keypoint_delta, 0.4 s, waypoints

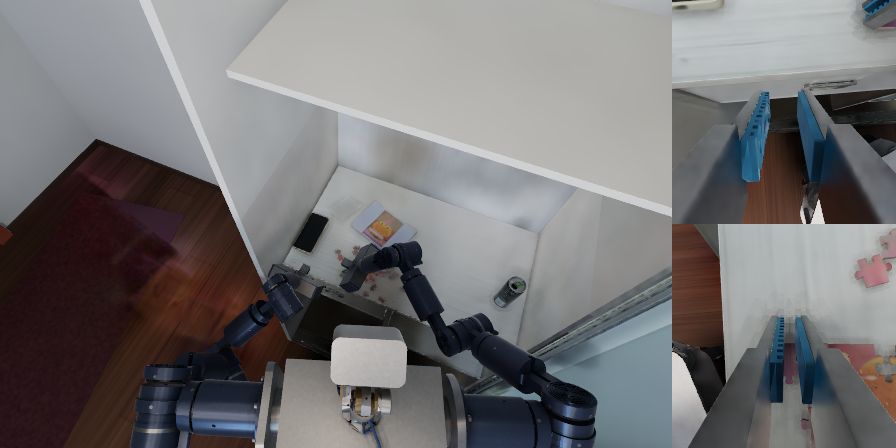R 19 1304 576, -42 88 22, 48 1 88, 7. L -104 1256 534, 23 88 42, 88 -1 -48, 17. Camera 1326, -1 86 51, 100 1 0

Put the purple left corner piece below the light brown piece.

R501502501504501505497500493 L500500500496500502504499498
